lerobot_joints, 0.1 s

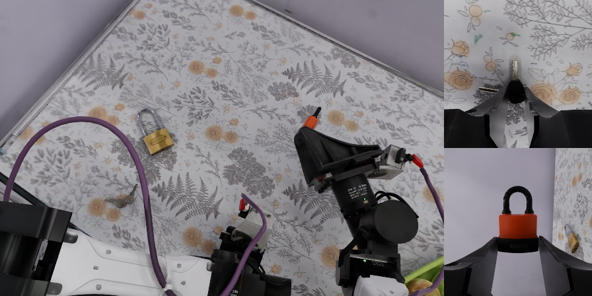R joints 24 107 50 58 -26 91, 406 -6 198, 64 76 0, 0 0 -100, 48. L joints -68 109 71 -43 -27 -77, 182 -16 24, 47 5 -88, 19 -98 5, 20. Camera 139 -6 762, 29 19 -94, 54 -84 0
{"right_j1.pos": 23.9, "right_j2.pos": 107.4, "right_j3.pos": 49.6, "right_j4.pos": 58.4, "right_j5.pos": -25.6, "right_j6.pos": 90.8, "right_grip.pos": 51, "left_j1.pos": -68.1, "left_j2.pos": 109.5, "left_j3.pos": 70.9, "left_j4.pos": -42.9, "left_j5.pos": -26.8, "left_j6.pos": -77.4, "left_grip.pos": 22}

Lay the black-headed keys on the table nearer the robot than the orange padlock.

{"right_j1.pos": 23.8, "right_j2.pos": 106.8, "right_j3.pos": 49.8, "right_j4.pos": 56.3, "right_j5.pos": -26.0, "right_j6.pos": 89.3, "right_grip.pos": 4, "left_j1.pos": -68.0, "left_j2.pos": 109.7, "left_j3.pos": 71.0, "left_j4.pos": -43.1, "left_j5.pos": -26.3, "left_j6.pos": -77.3, "left_grip.pos": 39}
